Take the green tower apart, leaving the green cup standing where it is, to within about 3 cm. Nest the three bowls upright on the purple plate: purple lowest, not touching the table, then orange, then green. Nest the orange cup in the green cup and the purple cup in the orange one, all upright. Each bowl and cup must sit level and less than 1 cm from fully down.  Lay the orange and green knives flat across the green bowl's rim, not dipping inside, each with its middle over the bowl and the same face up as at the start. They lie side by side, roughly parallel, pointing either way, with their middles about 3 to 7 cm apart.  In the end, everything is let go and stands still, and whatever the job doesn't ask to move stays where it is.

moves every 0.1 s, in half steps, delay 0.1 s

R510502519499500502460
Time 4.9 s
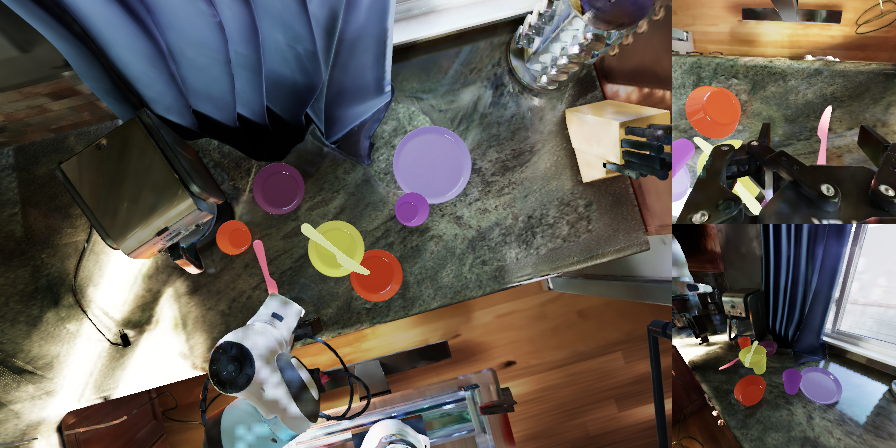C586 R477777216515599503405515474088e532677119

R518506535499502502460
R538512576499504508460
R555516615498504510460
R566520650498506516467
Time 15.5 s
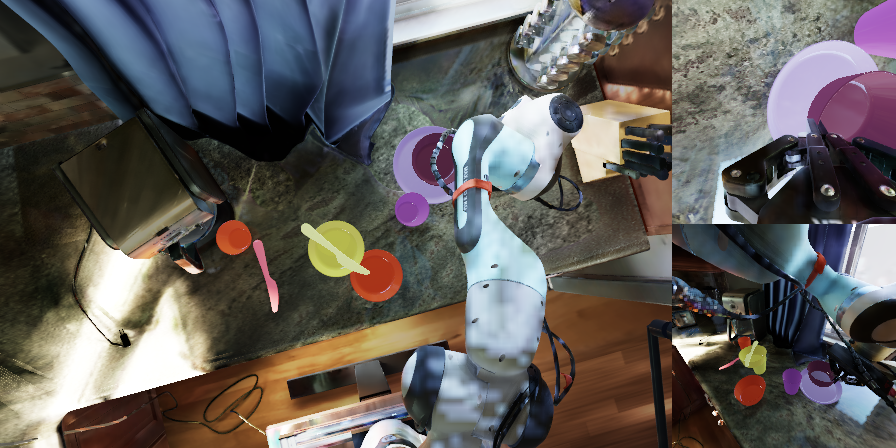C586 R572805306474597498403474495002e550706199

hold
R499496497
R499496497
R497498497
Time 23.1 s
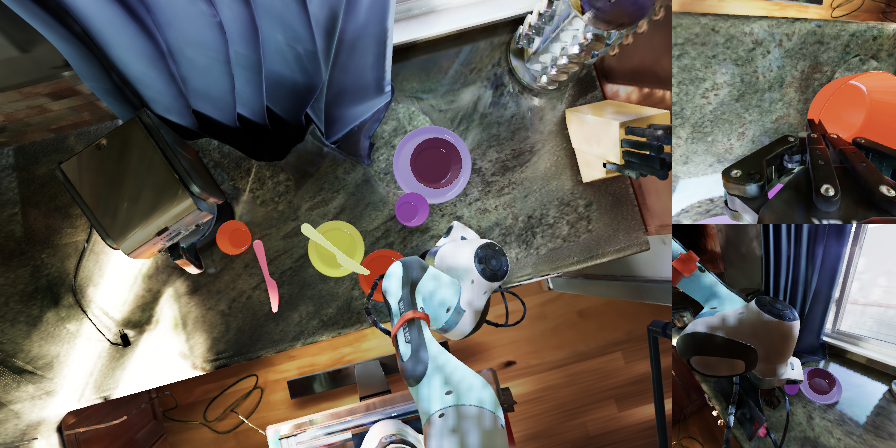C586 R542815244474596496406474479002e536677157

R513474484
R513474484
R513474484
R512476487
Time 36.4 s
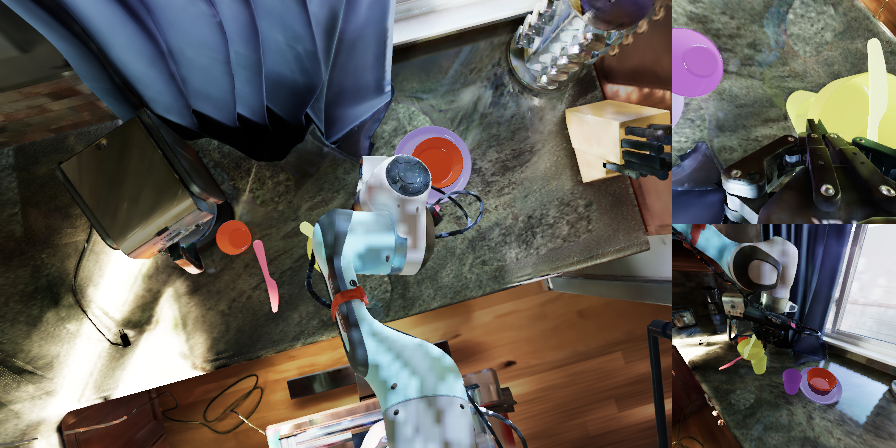C586 R511786266482597484430476432002e531679164

R497486501
R497490503
R497496503
hold
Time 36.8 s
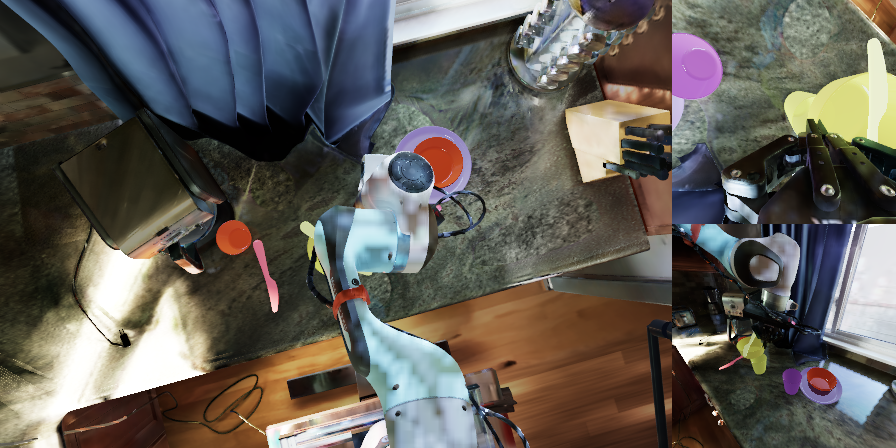C586 R511784265481597482430474434002e531679164

hold
R499504502
R499504502
R499504502
hold
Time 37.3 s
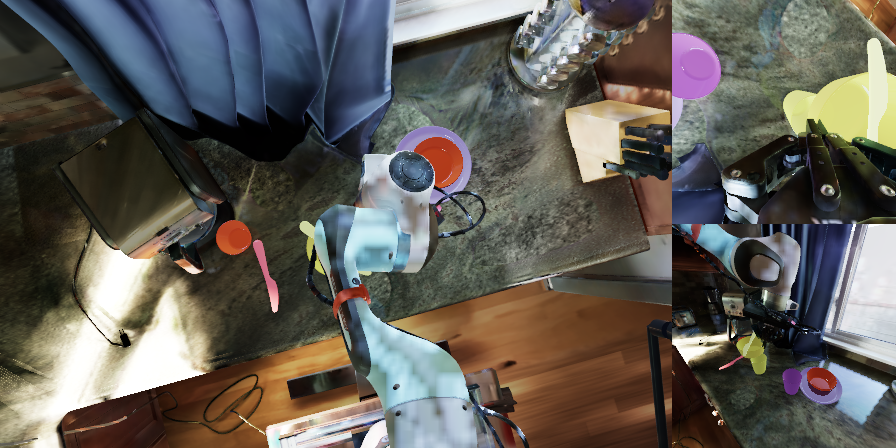C586 R511784265481596482429474434002e531679164

hold
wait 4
R517500511501502498498
R534502522
R570506546501510498498
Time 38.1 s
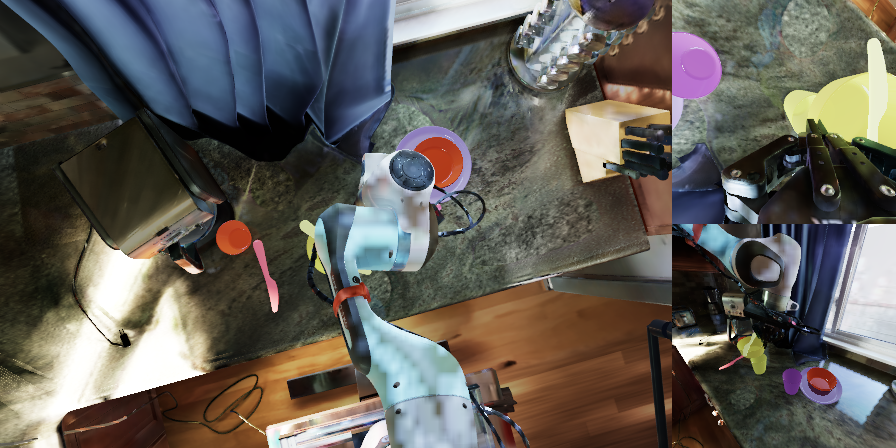C586 R511784266480596482429474435002e531680165

R599510564500516500498
R630514583498524499498
R645518596498528499498
R651518602498532499498
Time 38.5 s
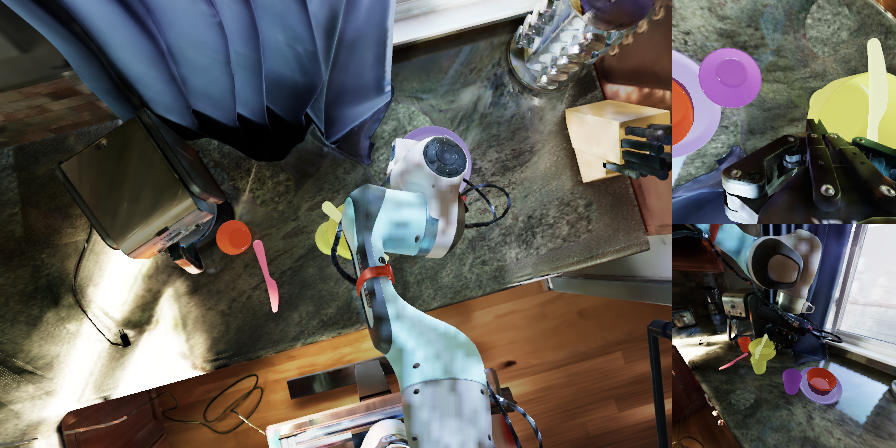C586 R522785273479597485424474440002e533681170

R649518606496536498498
R644518608496540500498
R641516609497542501498
R633524608497538501498
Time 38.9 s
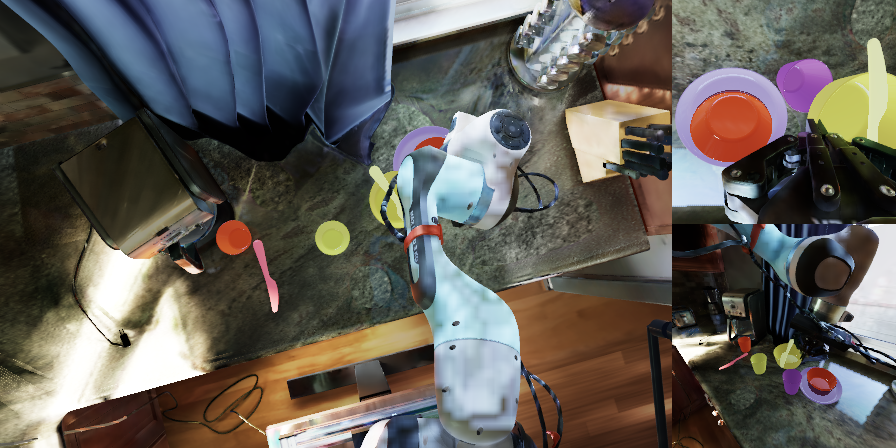C586 R548787289477597489413475458002e540689183

R630530605497534501498
R606544589497526501498
R588556577499520502498
R555556555499514502498
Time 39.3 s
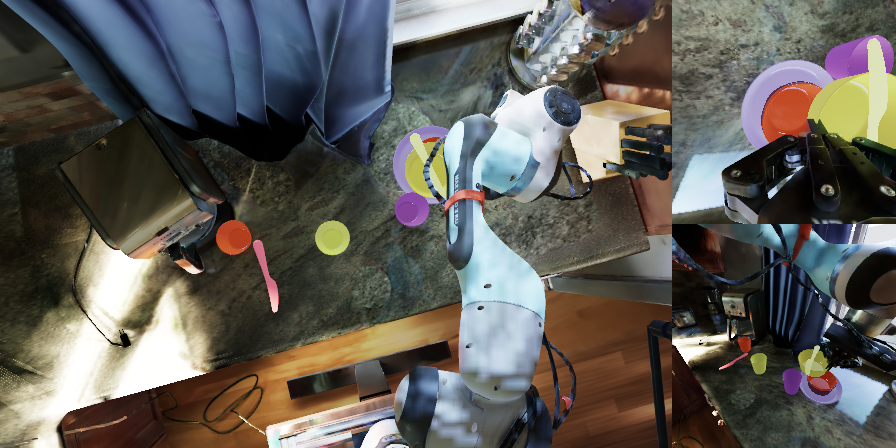C586 R567792302476597493407475473002e547700194

R532552537499510502498
R516530524
R508510516
R506498511
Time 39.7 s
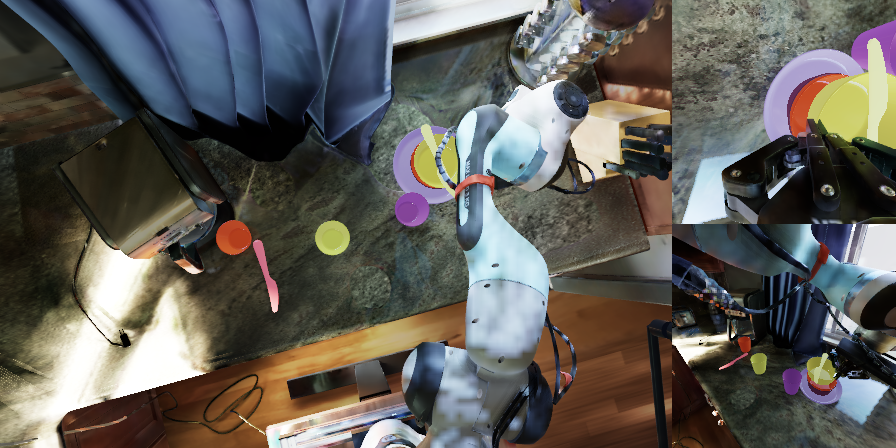C586 R572800306475596493406474478002e551707200

R506492507
R505494504
R504496502
hold
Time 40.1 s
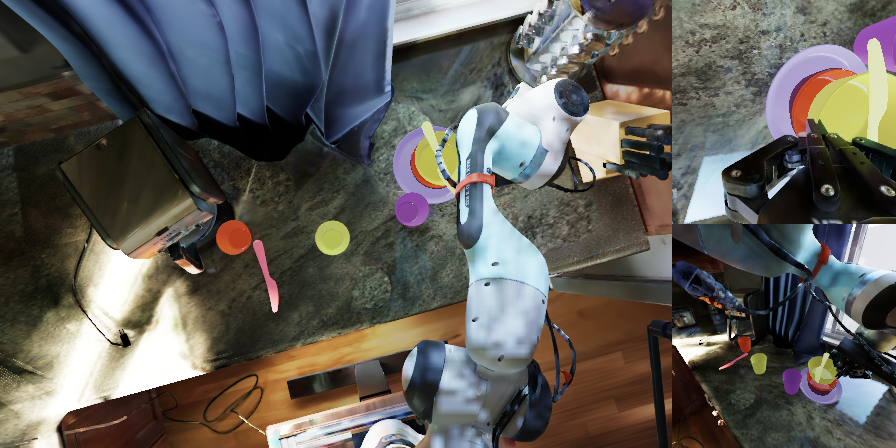C586 R572800307475597494406474478002e551708201

hold
hold
hold
hold
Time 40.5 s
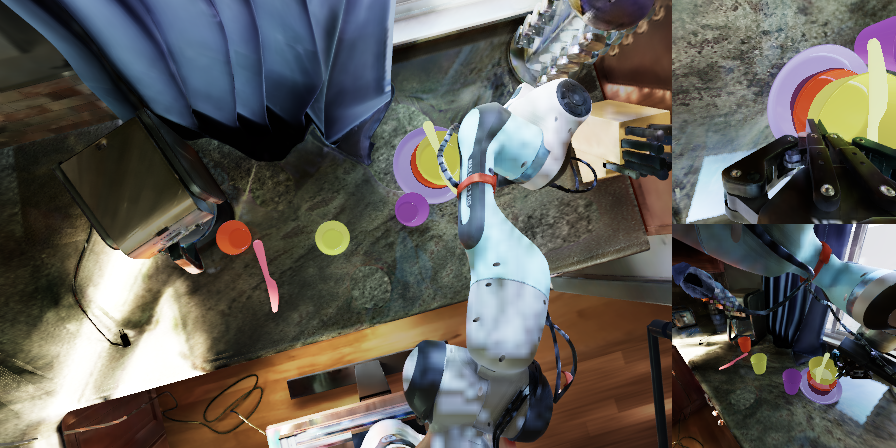C586 R573800307475597494406474479002e551708201

hold
R499520502
R501538507
R501552507
R503558508
R504554510
R504546510
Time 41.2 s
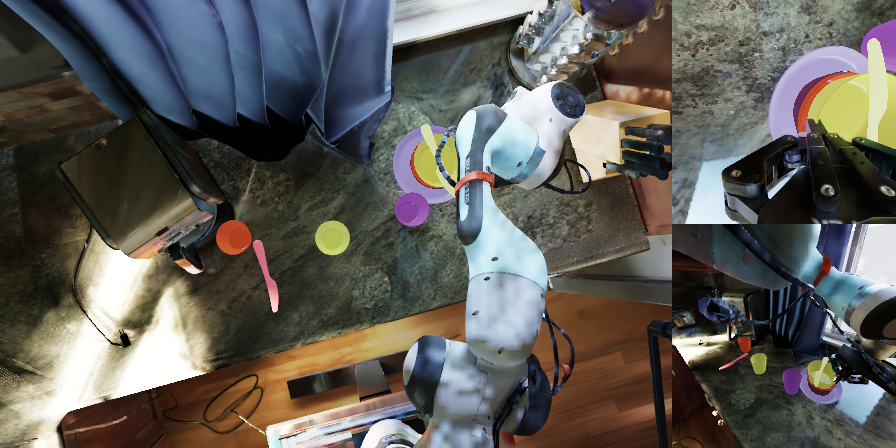C586 R572806307474596492406473480002e552711203

R503530510
R503516508
R503506508504498500518
R501502507504496500518
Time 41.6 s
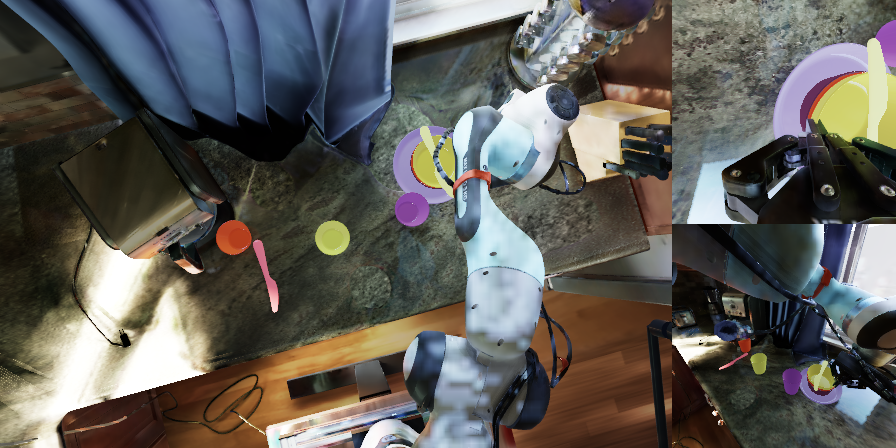C586 R573811307474596492406473480003e552713204

R501502507504496500517
R502502505504496500506
R509482504
R514462502
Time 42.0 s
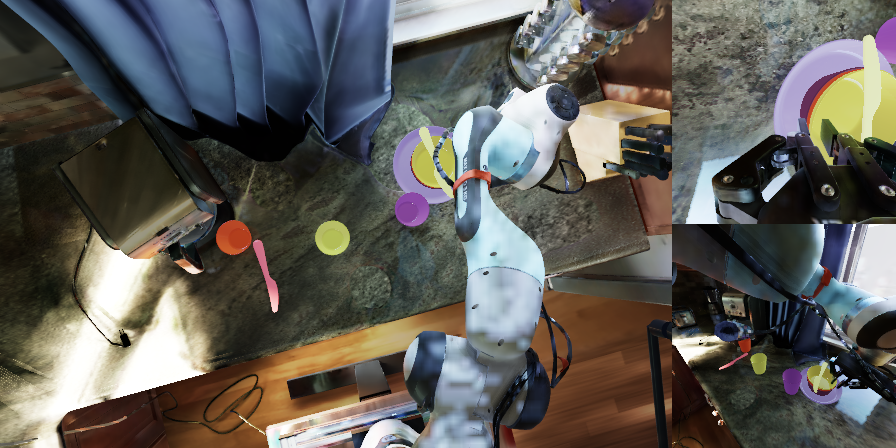C586 R573811308474596493406473479020e552713204

R519432501
R520410499
R496408488498494499500
R473416476499492497500
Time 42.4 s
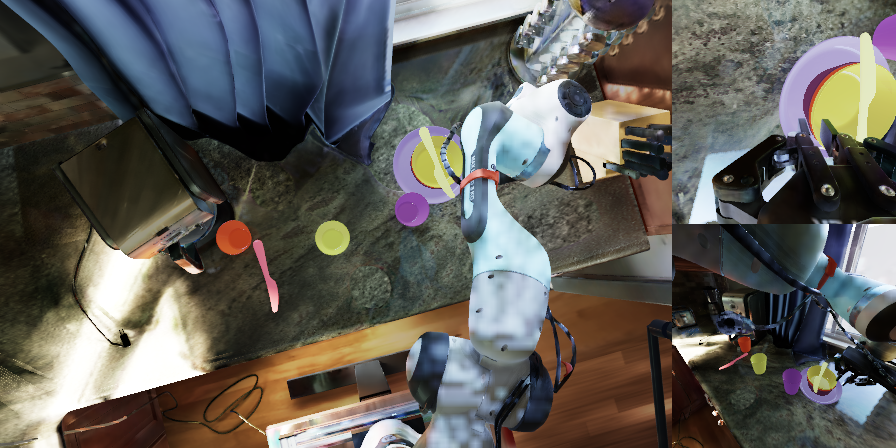C586 R575804310474597496406474479020e553712203

R425440456502488496540
R386460436503484497540
R353480416507478494540
R335492402510472491540
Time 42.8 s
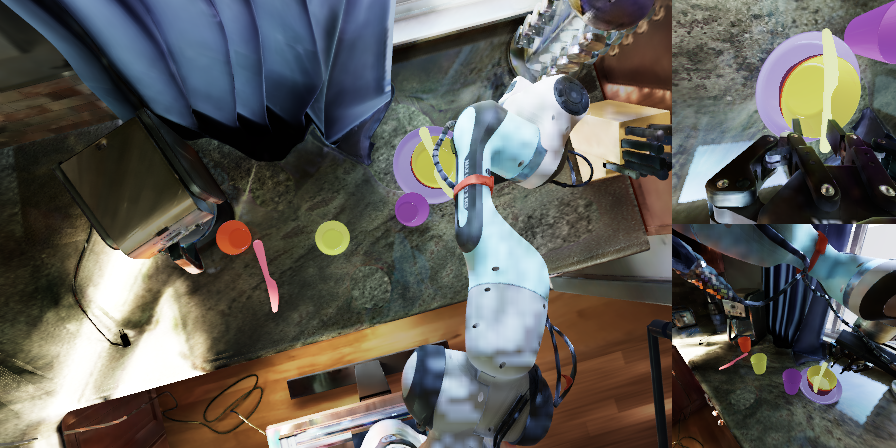C586 R569795310473596498407474475032e551706200

R330498392513468490540
R333500385515466489536
R340500383519464490527
R347500384521462491517
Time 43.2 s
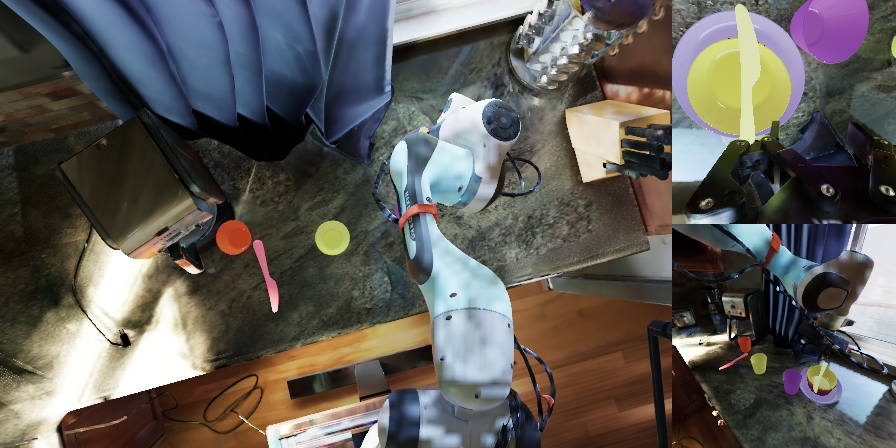C586 R538794302474597502412477458076e540693188

R350500385523462492508
R351500390524462495500
R347500392524460499500
R348500397525460502500
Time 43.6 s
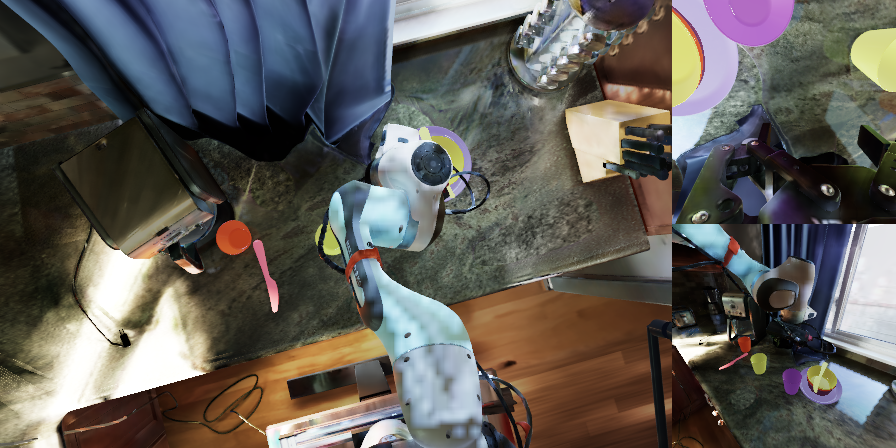C586 R512795290475597508422485439088e533684176

R350500402525462502500
R351500405524464503500
R352500407523466503500
R351500409520466504500
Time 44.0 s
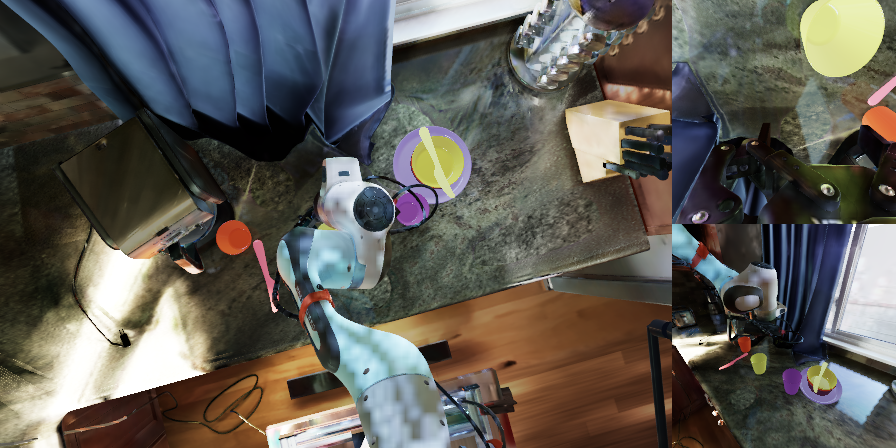C586 R486796279470594514436491424088e527680167

R353500414518470503500
R356500420517472505500
R373502429514478503500
R389504438512482503500
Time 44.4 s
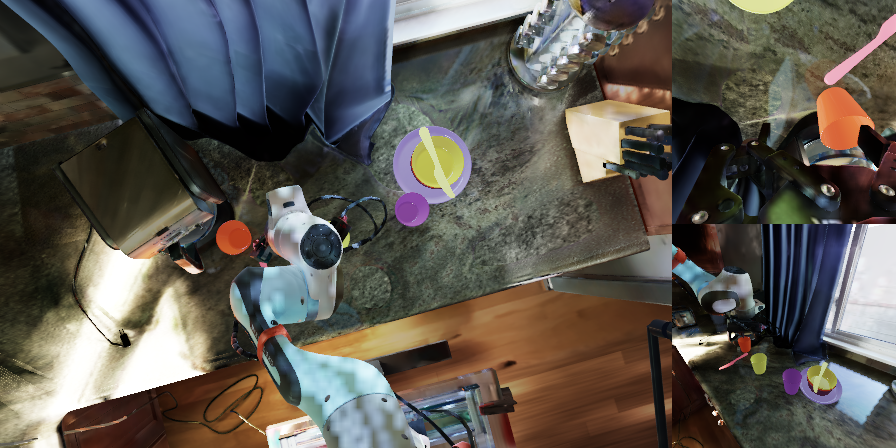C586 R461796268465592517448496415088e523679163

R422512458508488501500
R446522474506492500500
R473522487
R490520494
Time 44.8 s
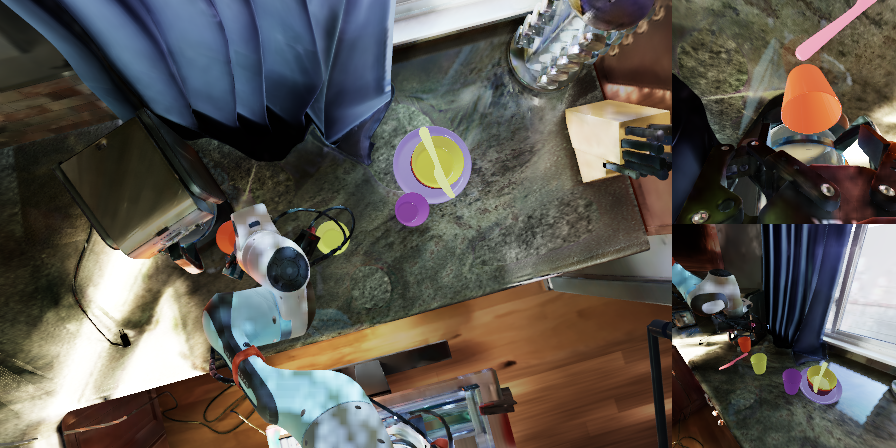C586 R448797262462591519455500411088e520679162

R500514496
R500508496
R500504494
R500502494
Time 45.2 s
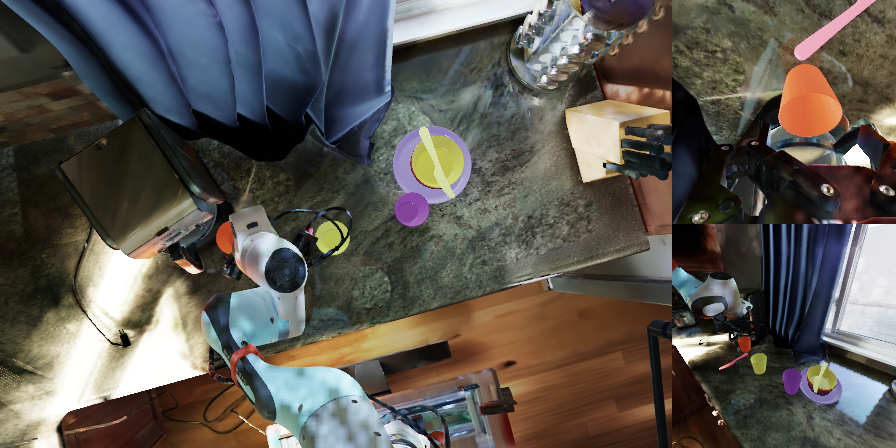C586 R447798262462590519455500411088e520680164

R502502496
R503500497
R504498500
hold
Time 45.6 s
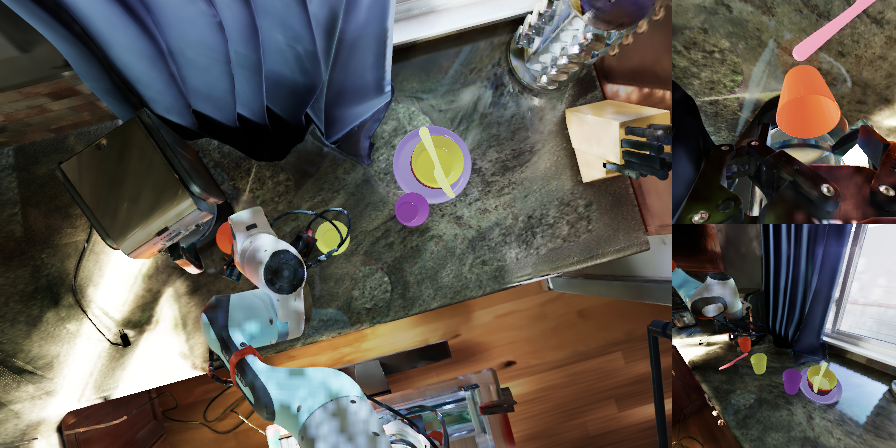C586 R446799262462591519455500411088e520680164

hold
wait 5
R492512503500504500500
R484526508498508499500
R475546514498512499500
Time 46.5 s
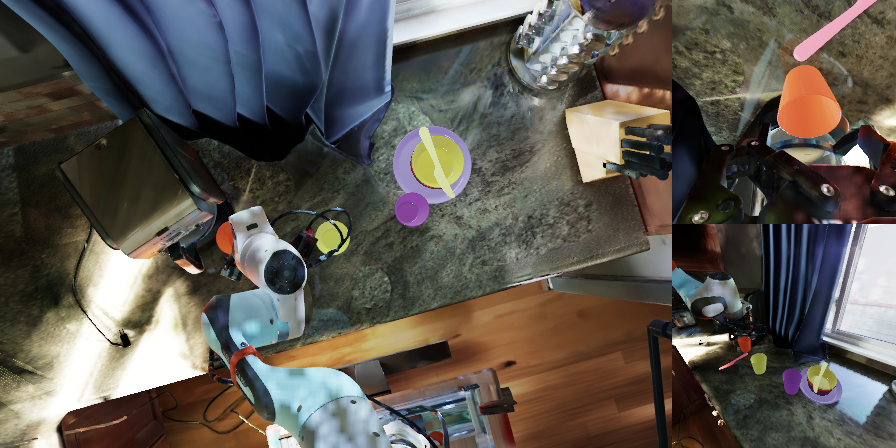C586 R447799262462590520454500411088e519680164

R470564520498514499500
R471566523498510499500
R476562523500506500500
R477550525
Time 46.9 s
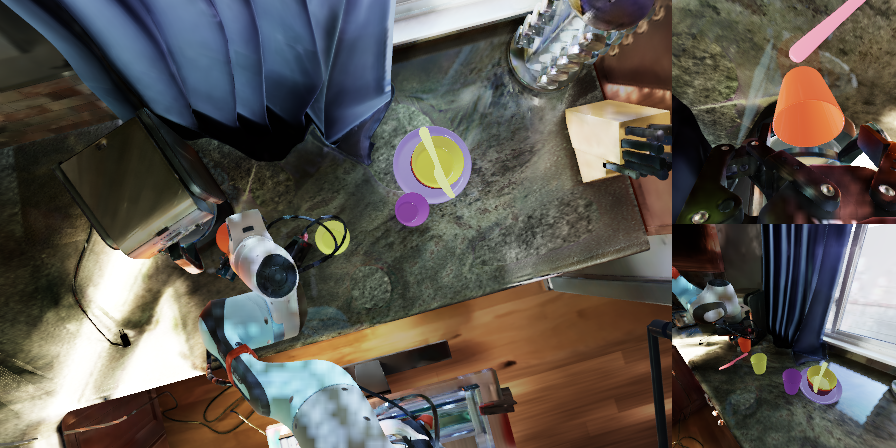C586 R444805262464591522449500414088e518682168

R478542528
R479528524
R482520523
R485514520498500499460
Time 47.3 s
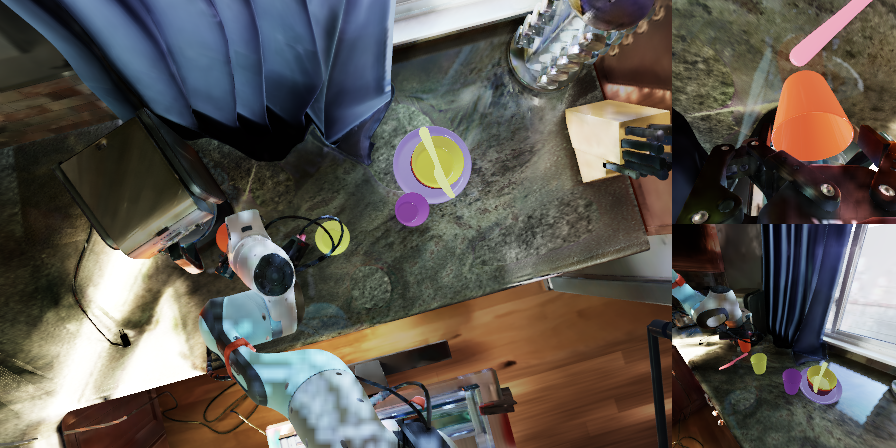C586 R443810263464591522449500414088e516684172

R488512519500500500460
R489510517498500499460
R490512515498500499460
R490512513497500501460
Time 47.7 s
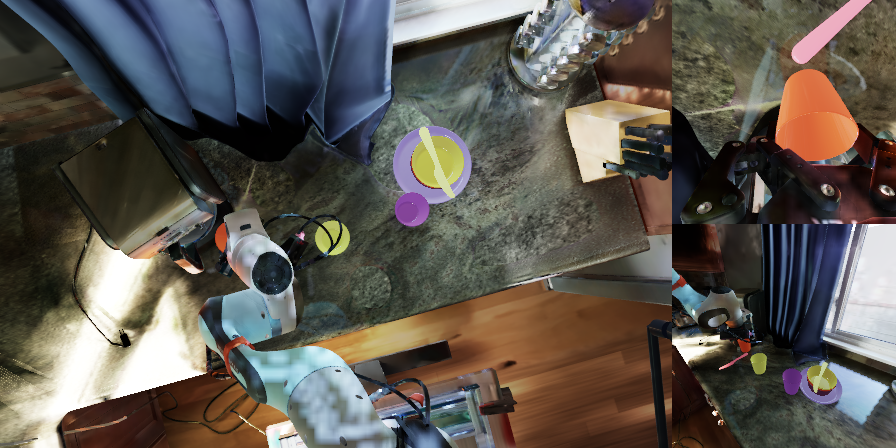C586 R442810264464591522449501414077e516685173

R493512508497500501460
R496496505
R500478500
R516464492
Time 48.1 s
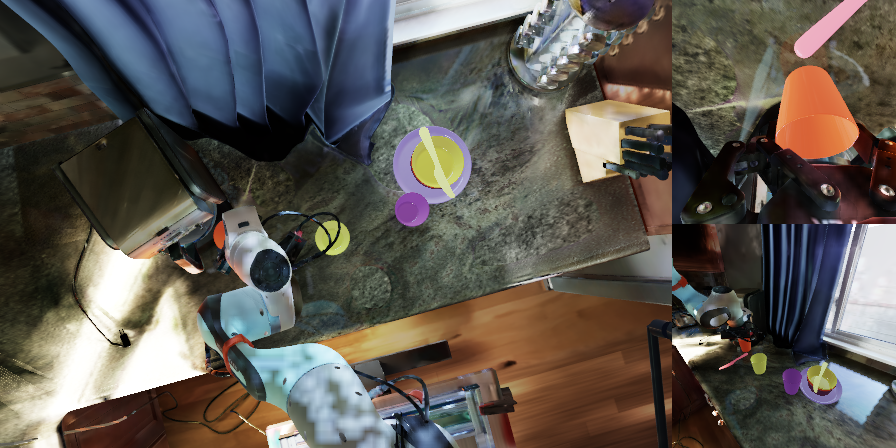C586 R441810265464590522448501414076e516685174

R528452483498502499490
R543438474500504500490
R554430464498506499490
R557424456498506499490
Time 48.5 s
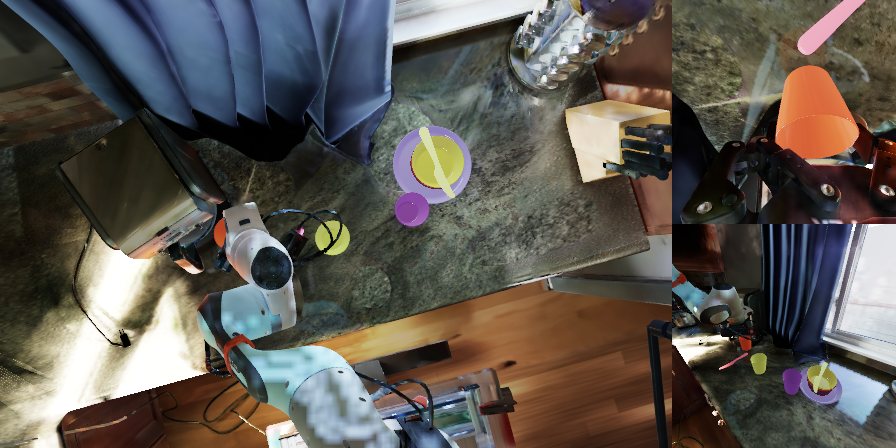C586 R442806266464590523447500415076e517684171

R556422452498506499490
R549412455498508499490
R543404459498510499490
R563408467498512499490
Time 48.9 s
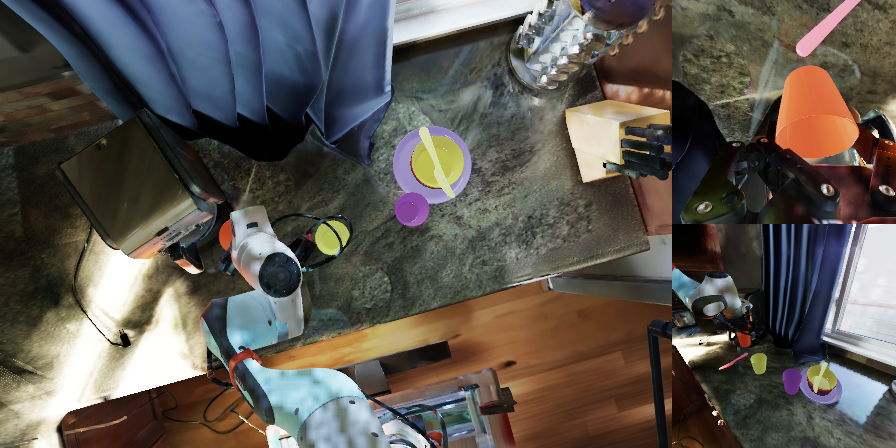C586 R447797264464590523445500416076e519680164

R585416472499514497490
R634438479499518497490
R669456482499522497490
R691474483498524499490
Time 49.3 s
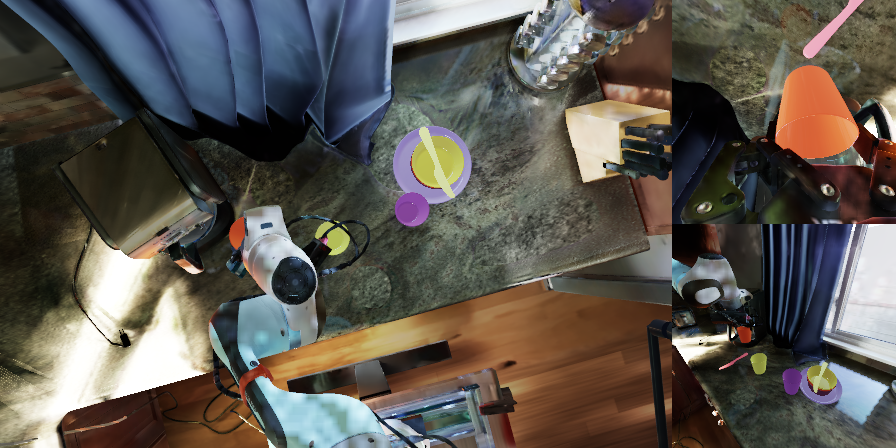C586 R457785265467591526439500421076e523677152

R698484481500520500490
R677490479500514500490
R654492476502510501490
R608502473
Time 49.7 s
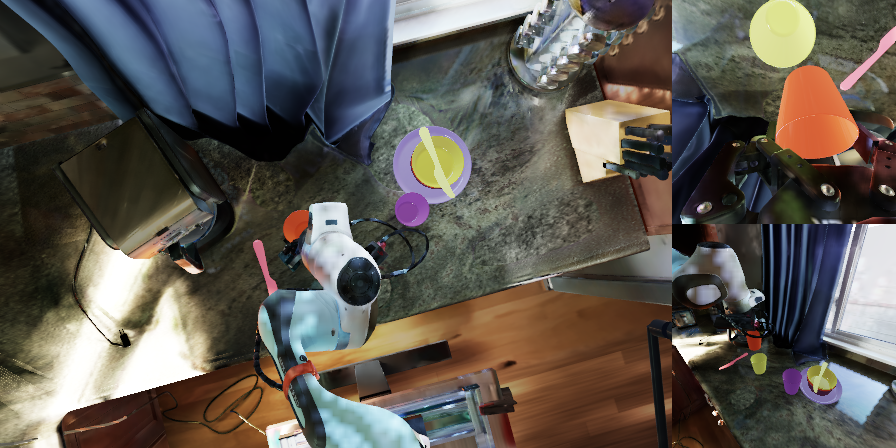C586 R482783267471591529430500429076e527675145

R572512471
R535510471
R518504473
R507496477
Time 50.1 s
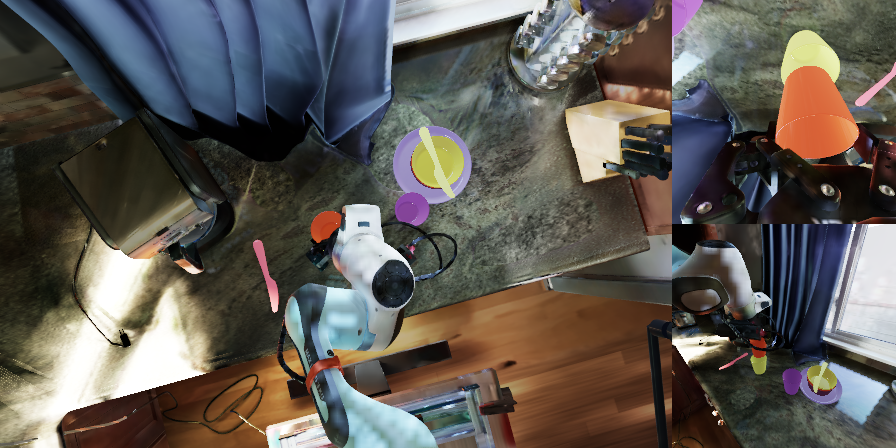C586 R496786266472591530427500432076e529675143

R506494481
R506492481
R506492481
R508492481
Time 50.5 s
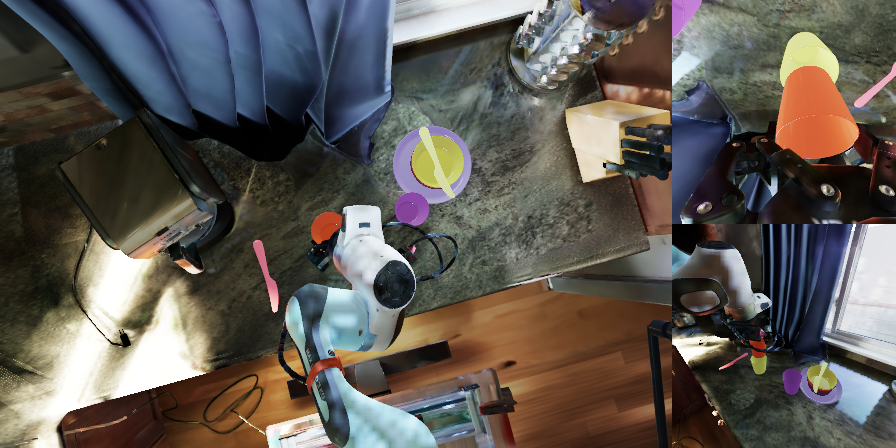C586 R496786266471591530428500431076e529675143

R506494485
R504496491
R500498496
hold
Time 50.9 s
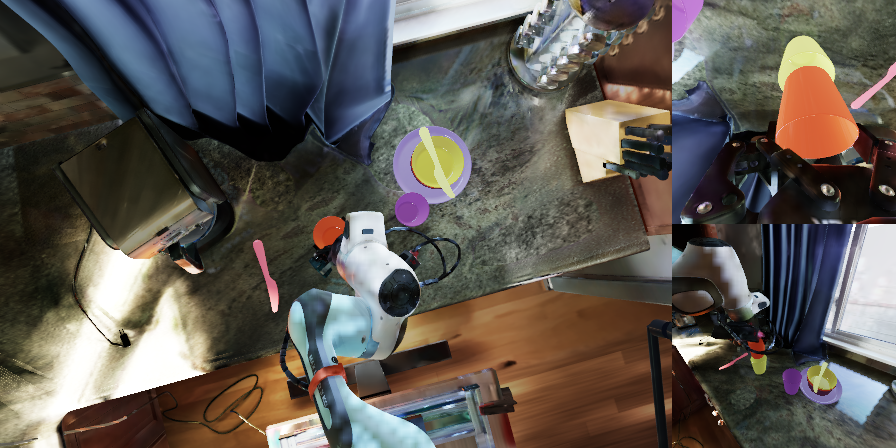C586 R497785264471590531428500430076e529675140

hold
R498502504
R498502504
R498502504
R498502504
R498502504
R498502504
R498502504
R497524507
R495544511
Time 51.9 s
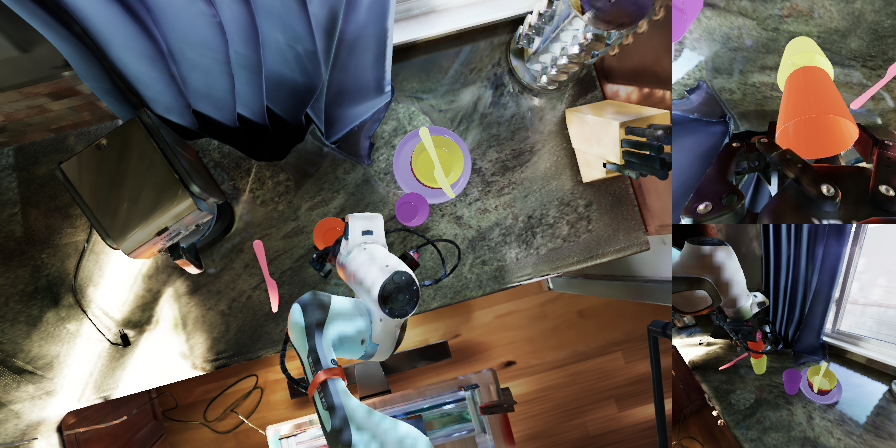C586 R497785263471591531428500430076e529675140

R497574514
R496594516
R495592513
R494582509
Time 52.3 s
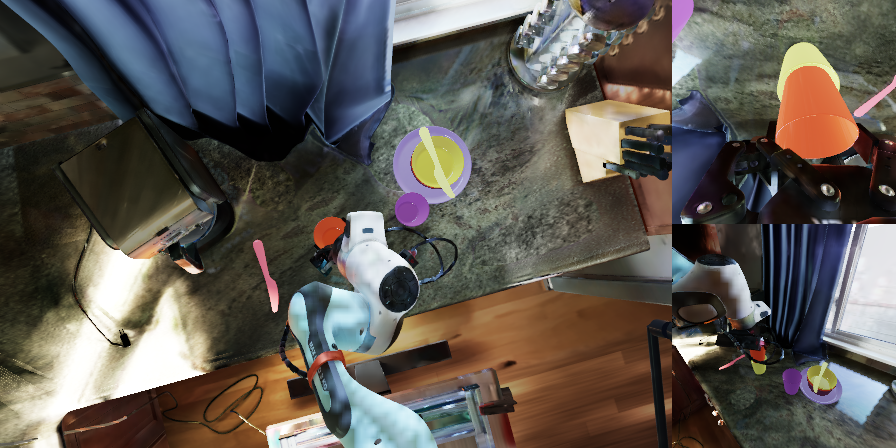C586 R497792264470591530428499431076e528675145

R495564507
R497548507
R498528506
R497514507
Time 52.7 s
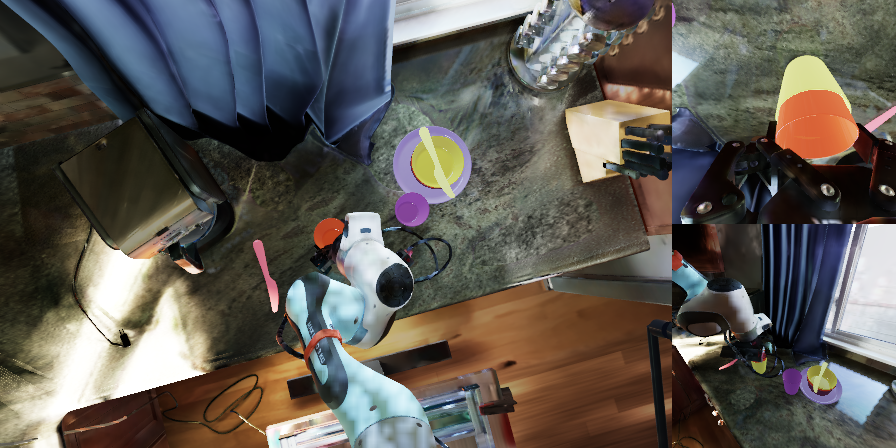C586 R497804264470591529428498430076e527676154

R497504507503500497514
R497502507503500497512
R497502507503500497512
R497502507503500497506
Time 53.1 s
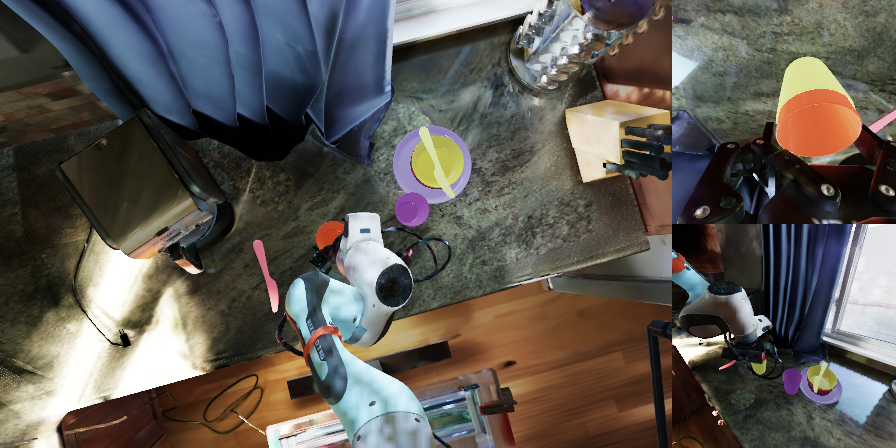C586 R497805264470591529428498430085e527677155

R504482500
R513460490
R522434479
R526410467
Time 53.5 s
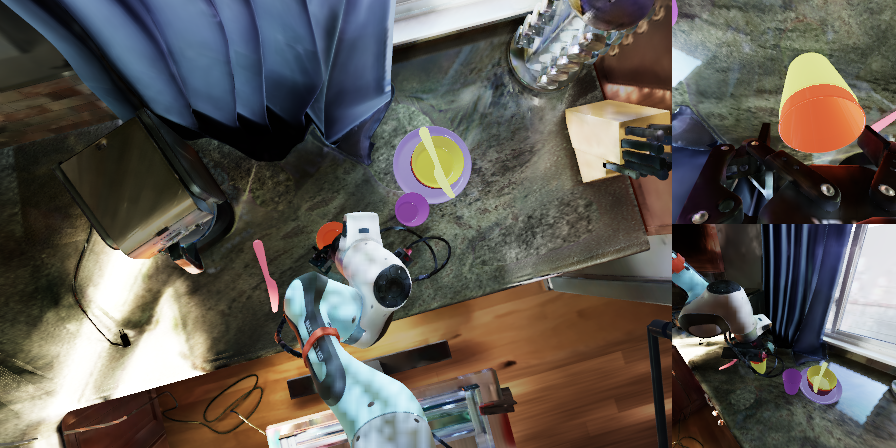C586 R497804265471591530429501430088e527677154

R503414450494508498500
R483426435491512494500
R437458421481522488460
R400486412473530481460
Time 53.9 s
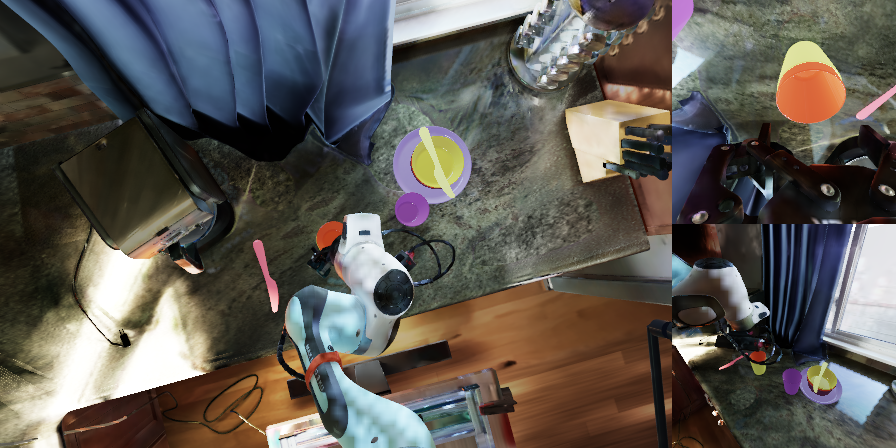C586 R496792263472591530427501432087e528675145

R374514412465540475460
R363532418462548472463
R379550438461548473473
R392566458462548476484
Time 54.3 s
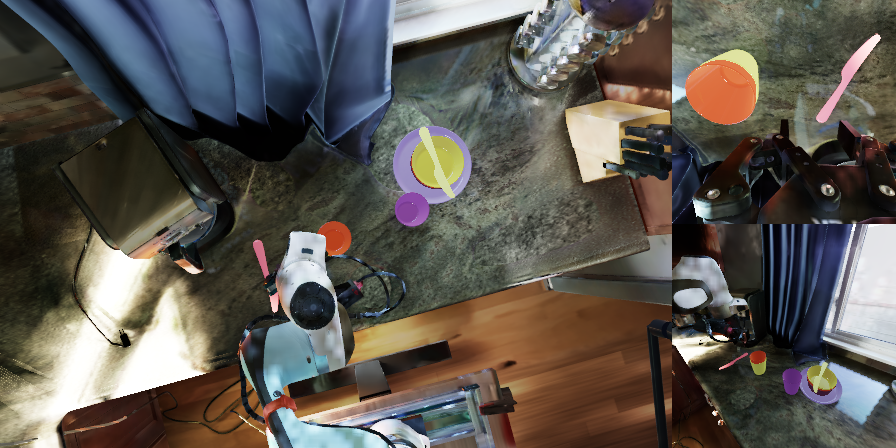C586 R474794249486597519417499444049e524675142

R424590480464542481494
R447606493469536485500
R474598505476528490500
R492584510481522492500
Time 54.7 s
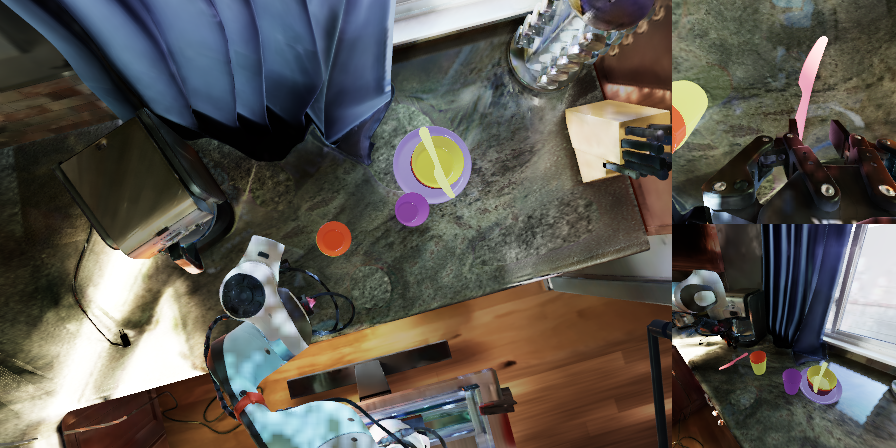C586 R460805242497600506409500459039e520678155

R502550512488514493500
R506522511494510493500
R509504510498508495500
R514496508500506494500
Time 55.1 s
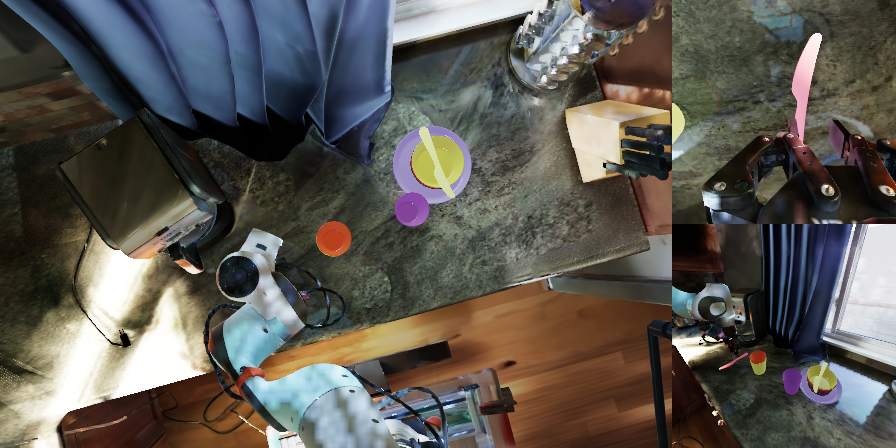C586 R458814243497600500407498464039e520681167

R517494505500506494500
R518494503500506494500
R516496502499504493500
R511496500
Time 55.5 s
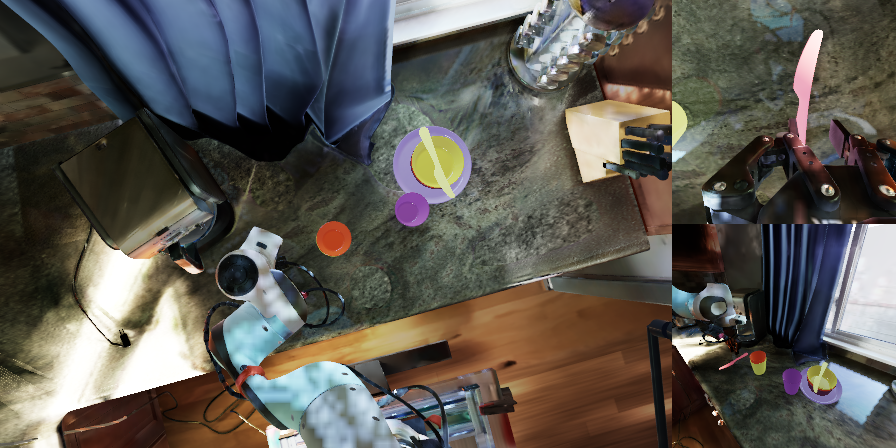C586 R459814244498600500406499466039e520681168

R505496498
hold
hold
hold
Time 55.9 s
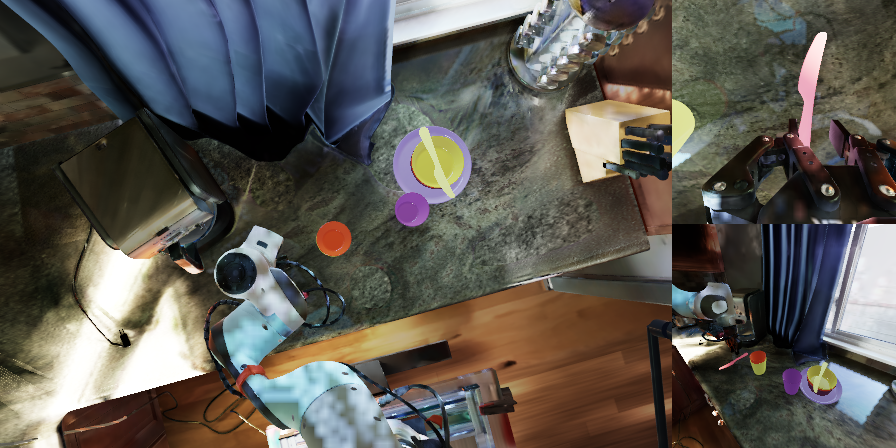C586 R460814244500600500406500467039e520681168

hold
hold
R500514500
R498530499
R498548499
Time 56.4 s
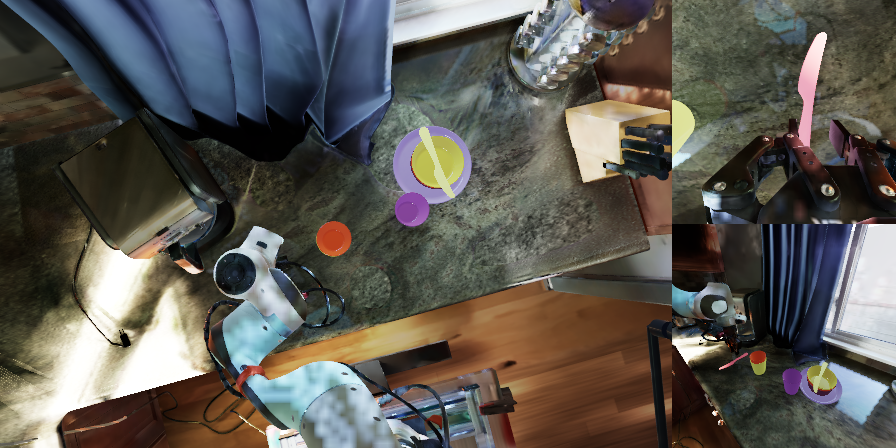C586 R460814244501600500406501466039e520681168

R494566500
R491568501
R490564503
R490552503501500507500
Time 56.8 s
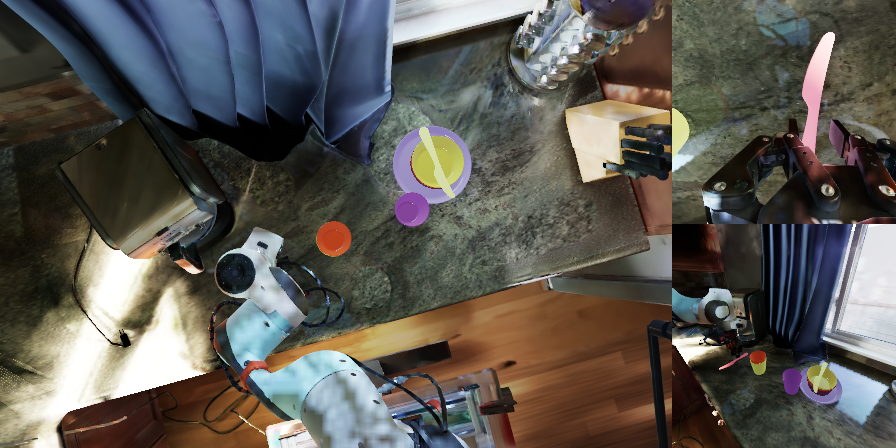C586 R460820243502600499406502466039e521683172

R488540502
R489532500
R489526500
R492522499
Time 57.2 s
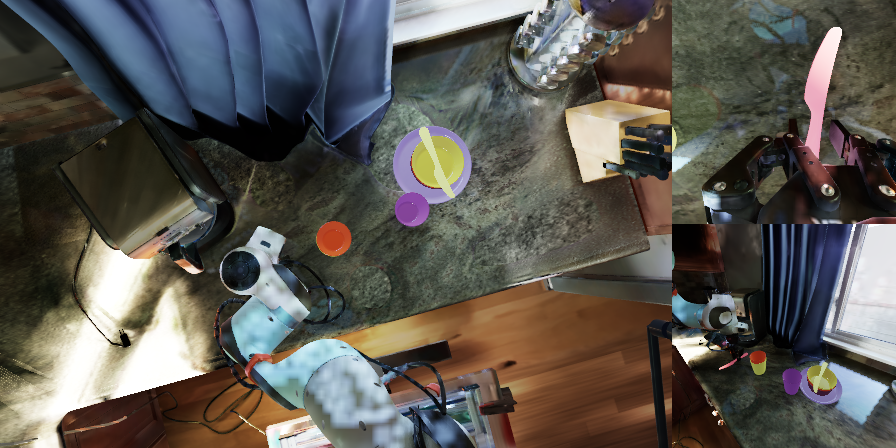C586 R460825244501600499406500466039e521685176

R492518499
R492514499
R492514499
R492512499
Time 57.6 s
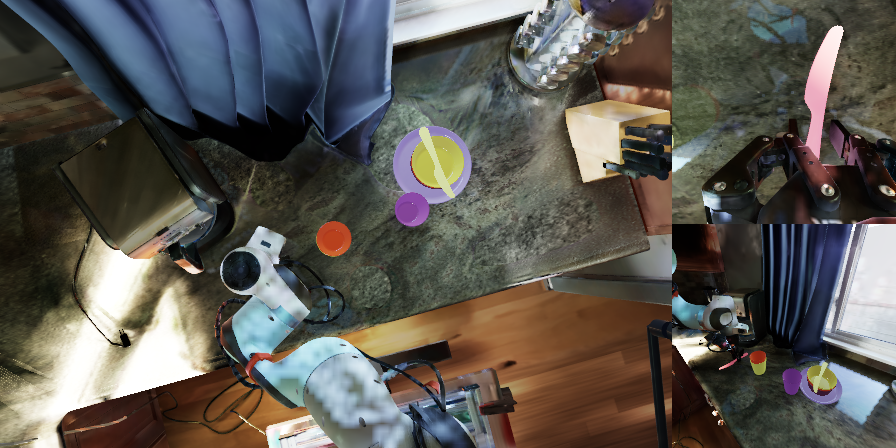C586 R460826244501600499406500466039e521686177

R494512498
R497508497
R500500500
hold
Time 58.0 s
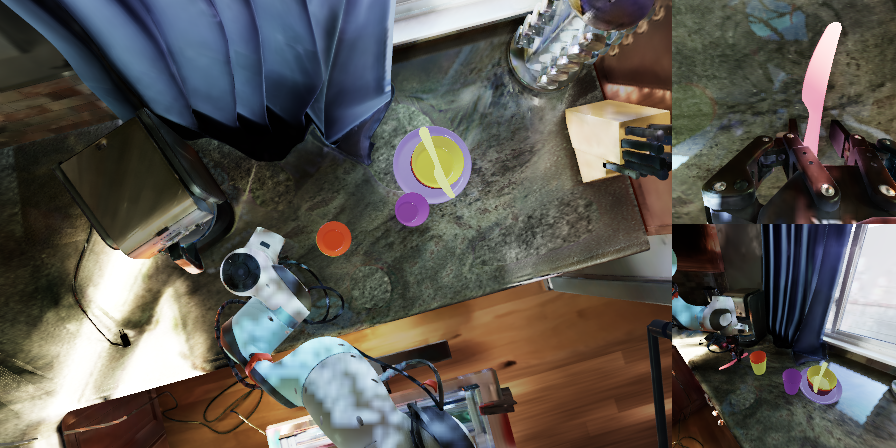C586 R459826244500600500406500466039e520686177

hold
hold
R501500498500500500461
R501500498500500500461
